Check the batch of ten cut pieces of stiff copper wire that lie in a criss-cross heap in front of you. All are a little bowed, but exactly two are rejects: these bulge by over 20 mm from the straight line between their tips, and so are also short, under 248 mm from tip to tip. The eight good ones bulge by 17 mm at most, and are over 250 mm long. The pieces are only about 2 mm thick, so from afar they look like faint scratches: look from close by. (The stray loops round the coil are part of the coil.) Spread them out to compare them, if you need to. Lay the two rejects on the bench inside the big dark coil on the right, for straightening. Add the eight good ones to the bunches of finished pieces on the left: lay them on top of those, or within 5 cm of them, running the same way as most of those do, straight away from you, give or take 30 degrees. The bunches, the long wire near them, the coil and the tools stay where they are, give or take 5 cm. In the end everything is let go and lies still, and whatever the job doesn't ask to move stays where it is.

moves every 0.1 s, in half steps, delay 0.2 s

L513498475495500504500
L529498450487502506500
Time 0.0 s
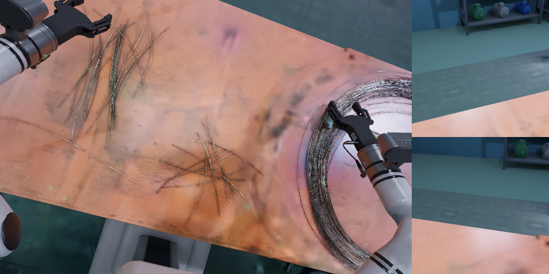C581 R614646276502560580600499499062e576603170 L460642324543557570584503446062e433603214

L550502416480504510493
L557504397475502514493
L564502388473502514491e503506482
L562502387471502515494e494500495
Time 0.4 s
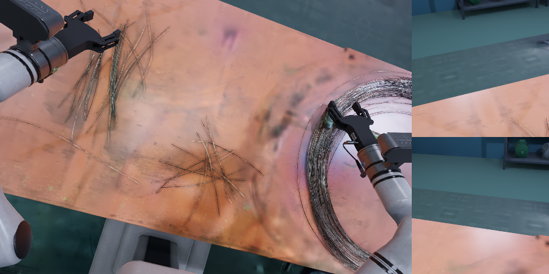C581 R614646276502560580600499499062e576603170 L467641312540566564583502445059e436604210

L548498391474504518492
L553496392474504516494
L567494390473504514492
L567492390473504514494e532486538
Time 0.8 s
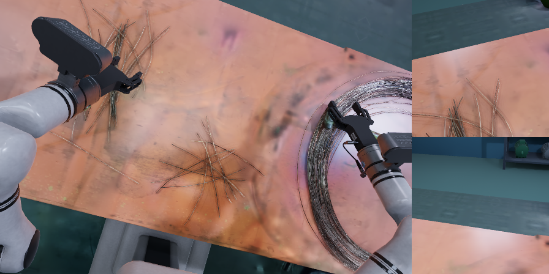C581 R614646276502560580600499499062e576603170 L479641288533582548583500444049e439605210

L569490389475504514491e536480543
L558492395476506516494
L564492393476506516492
L568492387475506514494
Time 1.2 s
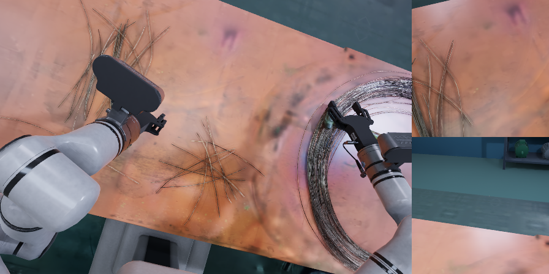C581 R614646276502560580600499499062e576603170 L493640265524592529582497443040e448602218

L566490388475506514492
L555490398476508518494e544438564
L559488398476508516492
L566488392475506514494
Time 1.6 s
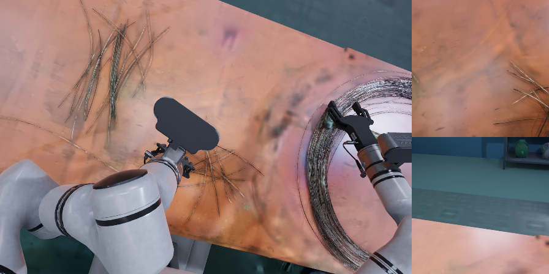C581 R614646276502560580600499499062e576603170 L507639240514598510582494443030e459593227

L560492394477506513493
L554492404478506511495
L541494429483504507495
L530494447489504505500
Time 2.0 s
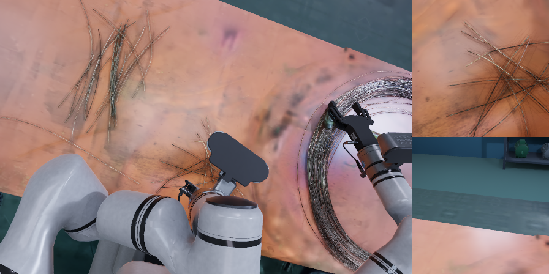C581 R614646276502560580600499499062e576603170 L518637220504600492582492443022e473585229

L515498473495502504500
L506498492
hold
hold
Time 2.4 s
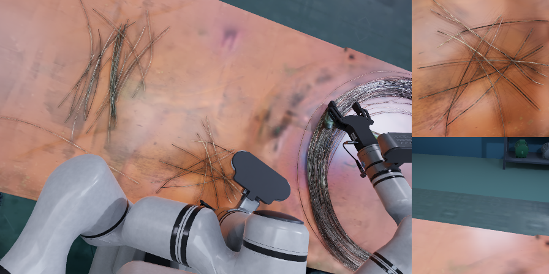C581 R614646276502560580600499499062e576603170 L524636211500599484581491442019e479580229

hold
L494522516504510499500
L490542535508518498500
L483570562513526494500
L478590580518538490500e430508538
L476590580518534490500e429502540
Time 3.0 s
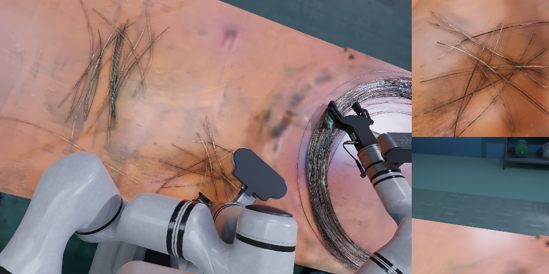C581 R614646276502560580600499499062e576603170 L522642215500599489573492432019e476581231

L478580580516530491500
L484558559513522494500
L489540539508514498500
L497520518503508497500e486492510
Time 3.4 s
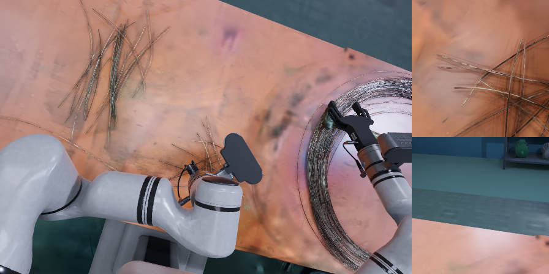C581 R614646276502560580600499499062e576603170 L518660230505600501552498415019e463583236

L498506507e493492511
L501498504
hold
hold
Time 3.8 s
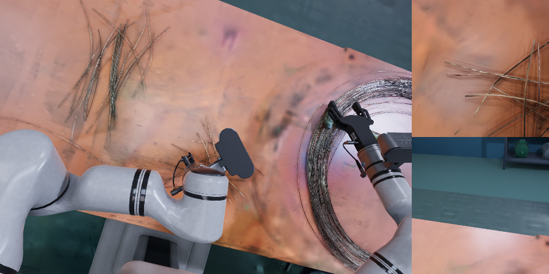C581 R614646276502560580600499499062e576603170 L517664234506600503548499412019e460583237

hold
L501514502
L501528502502498499500
L500534500
L501530498e506496500
L501524498e506490506
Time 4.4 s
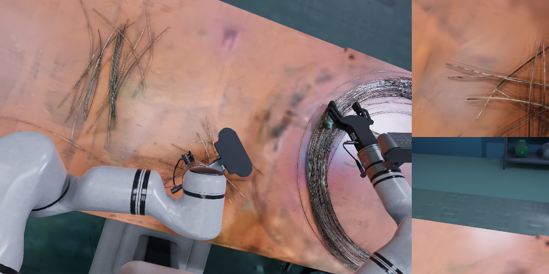C581 R614646276502560580600499499062e576603170 L517667235506600504549500413019e460584237

L501516502
L501514502
L500512500
L499510498
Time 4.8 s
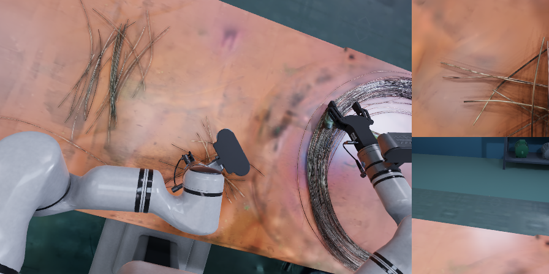C581 R614646276502560580600499499062e576603170 L518672234507600504549500413019e460583237

L499508498e507486508
L498508499501500502490e507482510
L501502504500500500490
L501502502500500500487
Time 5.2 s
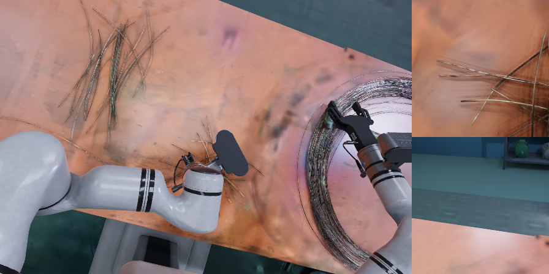C581 R614646276502560580600499499062e576603170 L518674234506600504549500413017e461583237

L498502501500500500492
hold
hold
hold
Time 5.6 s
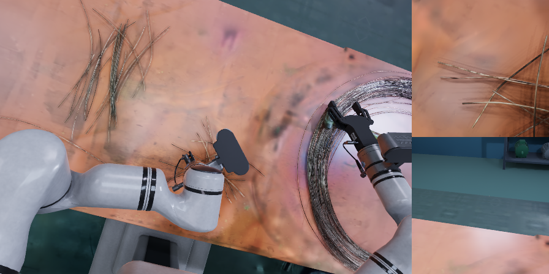C581 R614646276502560580600499499062e576603170 L518674234507600504549500413000e461582238

hold
L498488499
L499476498
L499456502
L499438502e505462524
L499460504e505470517
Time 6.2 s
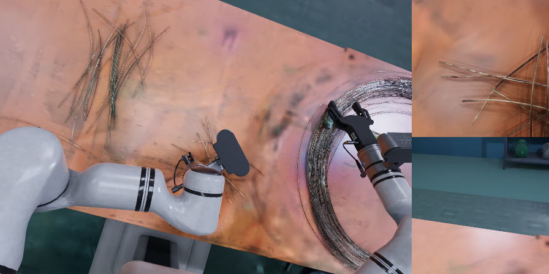C581 R614646276502560580600499499062e576603170 L518670234507600503549500413000e461581239

L500488506
hold
hold
hold
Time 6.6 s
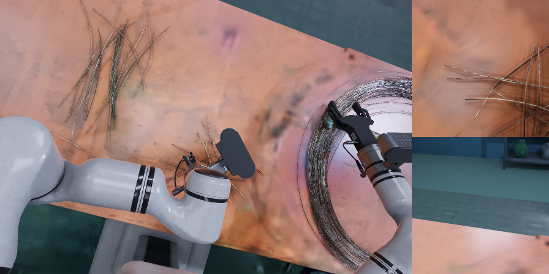C581 R614646276502560580600499499062e576603170 L518664234507600504549500413000e461576242

L483500493497498505514
L466500483495496510510
L463500482495496510514
L468500483496496507507
L483500491497498505505
L494500495
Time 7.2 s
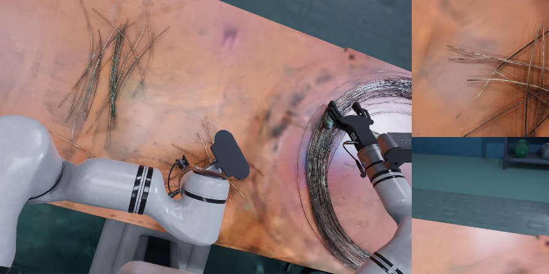C581 R614646276502560580600499499062e576603170 L512664231501600501551500414014e461576242

hold
hold
hold
L503520497
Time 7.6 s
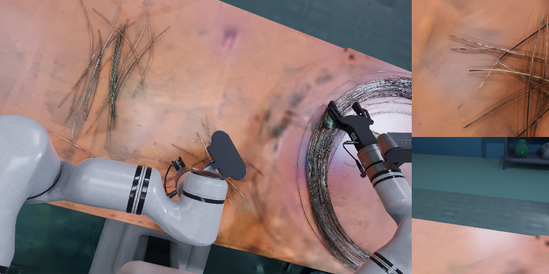C581 R614646276502560580600499499062e576603170 L510664231499600500551501414017e460577242

L503540495499498498500
L503540495
L501532496
L501524498
L501520498
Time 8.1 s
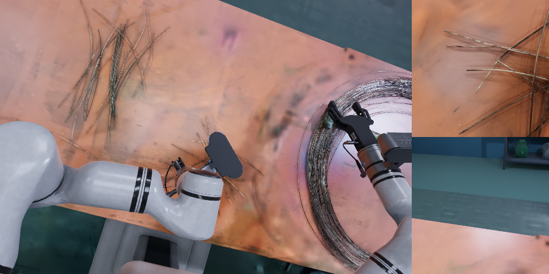C581 R614646276502560580600499499062e576603170 L510670230500600500552500415017e460579240

L502514499
L501512498e502492506
L500510500e502488508
L503504503
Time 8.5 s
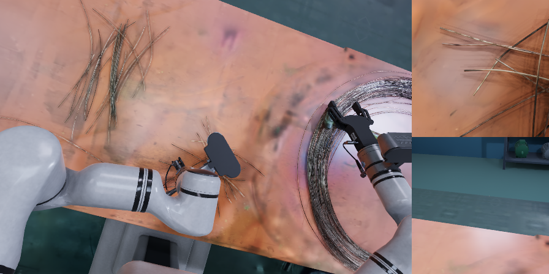C581 R614646276502560580600499499062e576603170 L510674230500600500552500414017e460581239

L501504504501500498492
L500504500499500498492
L501504502500500500487
L501502502500500500492
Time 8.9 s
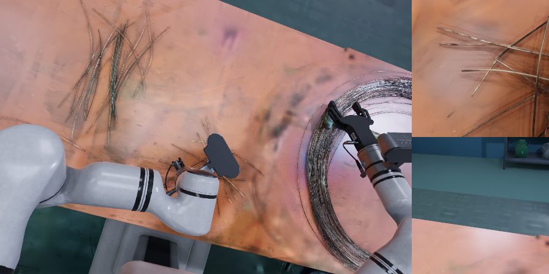C581 R614646276502560580600499499062e576603170 L511675230500600500551500414011e461580240

hold
hold
hold
hold
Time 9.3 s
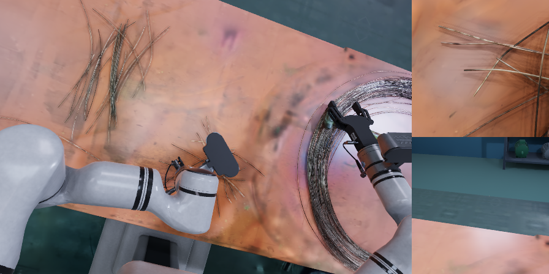C581 R614646276502560580600499499062e576603170 L510675230500600500552500414001e461579240

L500488500
L500476500
L499454502
L497438503e503462522
L498462507e503472516
L497490509
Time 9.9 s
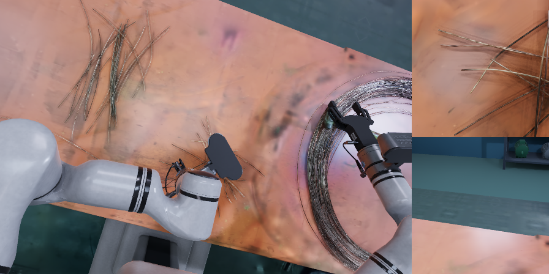C581 R614646276502560580600499499062e576603170 L511669229501600499551499414001e460577241

L497500505
hold
hold
L477498520501492502500
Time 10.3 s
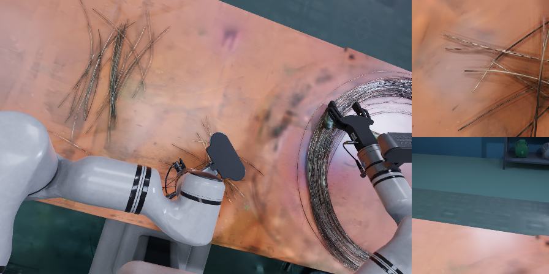C581 R614646276502560580600499499062e576603170 L511666230501600499551499414001e459574243

L457498538501484502500
L428498566500474500500
L410496582500466500500
L396498592502462501500
L398496590502464499500
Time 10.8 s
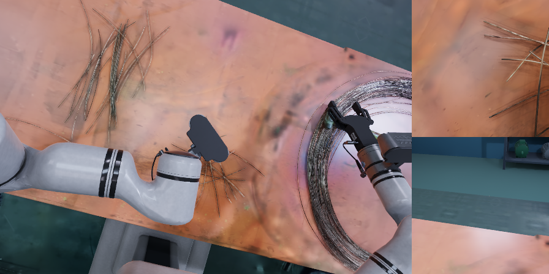C581 R614646276502560580600499499062e576603170 L501665239501600499562499422001e449573245

L396496590500464500500
L394496593500462500500e420492485
L396496590500462500500e432494483
L391500583499462502500
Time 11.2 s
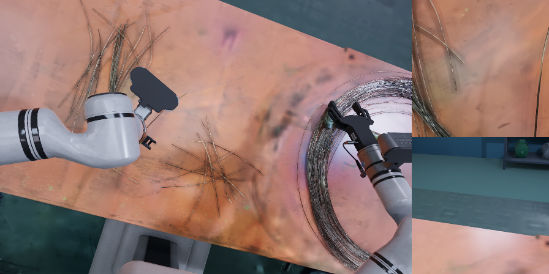C581 R614646276502560580600499499062e576603170 L481664258501600500580499440001e431569246

L396498586501462502500
L401496587502462499500
L406506583500462500500
L409514578500462500500
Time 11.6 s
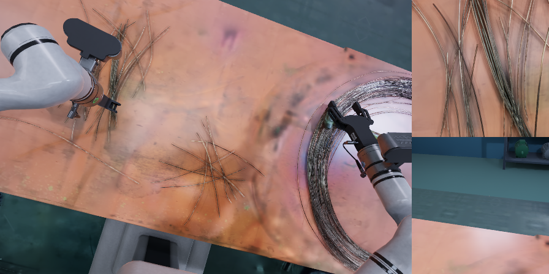C581 R614646276502560580600499499062e576603170 L459664276500600500593500463001e421567244

L446530550499478498500
L480544525499494498500
L504540505
L507530502
